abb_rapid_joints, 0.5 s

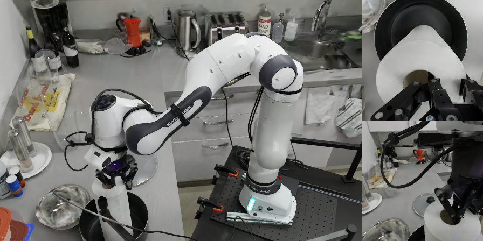R joints 14 -2 26 -122 2 119 -86, 399 349 265, -2 1 -100, -81 -58 1, 26. Camera -77 952 1165, 31 -71 -64, -92 -40 0
MoveAbsJ [14.3,-1.9,26.2,-121.8,1.7,119.3,-85.6], vmax, fine, tool0;
g_MoveTo 26.4;

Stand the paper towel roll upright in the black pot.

MoveAbsJ [14.3,-1.6,26.9,-122.3,-0.2,120.6,-83.4], vmax, fine, tool0;
g_MoveTo 0.0;
